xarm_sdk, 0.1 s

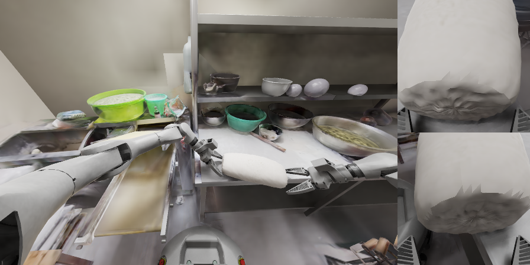R 406 -461 30, 24 65 -72, 95 -32 3, 120. L 507 -119 30, -12 -69 -71, -98 20 -3, 119. Base. Camera 52 26 615, 81 0 -58, 0 -100 1
right.set_servo_cartesian([406.2, -460.8, 29.7, 177.8, -43.8, 72.6])
right.set_gripper_position(849)
left.set_servo_cartesian([506.8, -118.8, 29.7, -177.9, -44.8, -102.8])
left.set_gripper_position(845)
base.move(0.0, 0.0, 0.0)

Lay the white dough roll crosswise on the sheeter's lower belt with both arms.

right.set_servo_cartesian([394.1, -469.1, 29.7, 177.9, -43.8, 71.4])
left.set_servo_cartesian([501.2, -128.0, 28.4, -178.3, -44.8, -103.5])
left.set_gripper_position(842)
base.move(2.4, 0.7, 1.1)
